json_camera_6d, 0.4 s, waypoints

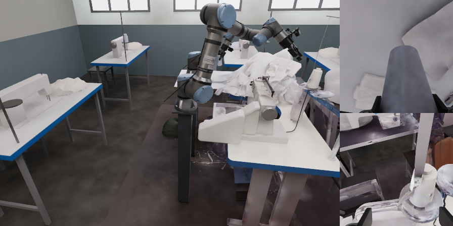R 839 -350 1385, 67 74 1, -49 46 -74, 87. L 543 -607 2431, -43 84 33, 20 45 -87, 69. Camera 812, -2 -88 -48
{"right": {"position": [0.839, -0.350, 1.385], "rotation": [0.557, -0.491, -0.670, -0.489, 0.458, -0.742], "gripper": 0.087}, "left": {"position": [0.543, -0.607, 2.431], "rotation": [0.880, 0.309, 0.361, 0.200, 0.448, -0.871], "gripper": 0.069}}

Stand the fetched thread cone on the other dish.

{"right": {"position": [0.820, -0.431, 1.416], "rotation": [0.729, -0.334, -0.597, -0.389, 0.516, -0.763], "gripper": 0.088}, "left": {"position": [0.590, -0.605, 2.270], "rotation": [0.959, -0.100, 0.267, 0.285, 0.369, -0.885], "gripper": 0.029}}
